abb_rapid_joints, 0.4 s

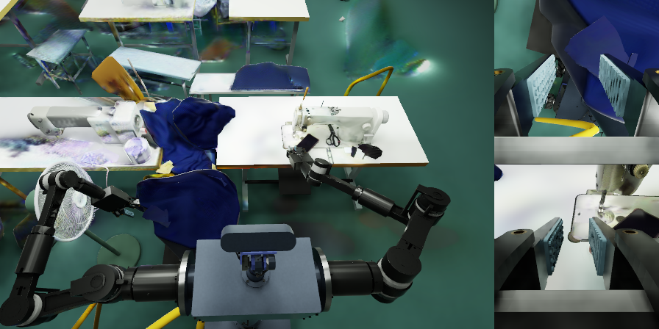R joints -16 47 -92 20 46 75, 692 -248 119, 86 7 -51, 8 -100 0, 25. L joints -6 -13 -104 72 -91 158, 341 487 139, 7 -30 -95, 34 -89 31, 41. Camera -136 38 1234, 55 -3 -84, -3 -100 2
T_ROB_R: MoveAbsJ [-16.0,46.8,-92.0,19.9,46.4,74.6], vmax, fine, tool0;
T_ROB_R: g_MoveTo 24.6;
T_ROB_L: MoveAbsJ [-6.0,-13.4,-104.1,72.3,-91.3,157.6], vmax, fine, tool0;
T_ROB_L: g_MoveTo 41.3;

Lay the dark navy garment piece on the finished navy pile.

T_ROB_R: g_MoveTo 26.6;
T_ROB_L: MoveAbsJ [-19.8,-9.2,-99.5,72.6,-103.2,149.9], vmax, fine, tool0;
T_ROB_L: g_MoveTo 42.5;
